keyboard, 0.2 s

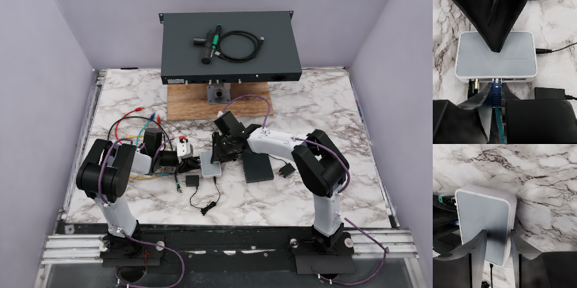R 5 933 458, -41 87 28, 91 37 20, 30. L -71 938 439, 94 33 12, 13 -1 -99, 12. Camera 965, 0 87 49, 100 0 0

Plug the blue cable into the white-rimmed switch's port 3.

R> d12 w3 i1 e1 l1 x1 L> a10 f1 k1 q1 x12
